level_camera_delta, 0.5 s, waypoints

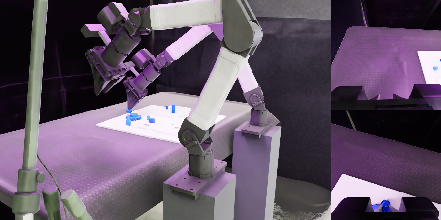R -142 332 1321, -70 69 18, 26 1 97, 12. L -181 183 919, -63 67 40, 53 -1 85, 28. Camera 382, 0 25 97, 100 0 0

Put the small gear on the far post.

R494503503497500487488 L500501500500500500499
